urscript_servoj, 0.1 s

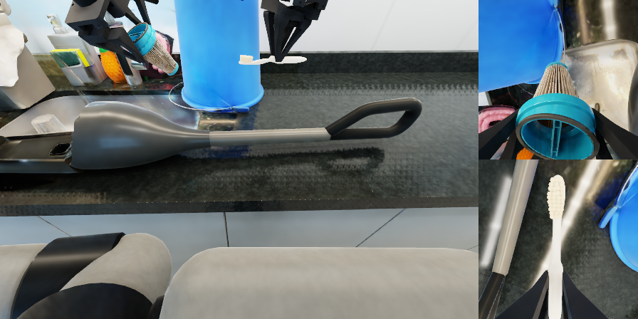R joints -125 30 -89 -77 45 9 -86, 461 -16 178, -3 13 -99, 91 42 3, 12. L joints 38 106 109 -119 39 22 -89, 448 237 200, 51 -26 -82, -81 16 -56, 59. Torso joints 463. Base. Camera 63 58 290, 70 0 -71, 0 -100 0
servoj([-2.1794, 0.5233, -1.5587, -1.3385, 0.7777, 0.1649, -1.5072]) # right
rq_move(222) # right
servoj([0.6634, 1.8448, 1.8945, -2.0742, 0.6807, 0.3854, -1.5579]) # left
rq_move(87) # left
set_torso([0.463])
set_base([0.000, 0.000, 0.0000])

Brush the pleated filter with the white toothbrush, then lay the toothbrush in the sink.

servoj([-2.1815, 0.5233, -1.5588, -1.3385, 0.7777, 0.1622, -1.5050]) # right
rq_move(255) # right
servoj([0.6596, 1.8501, 1.8909, -2.0692, 0.6781, 0.3827, -1.5665]) # left
rq_move(203) # left
set_base([0.000, 0.000, -0.0007])
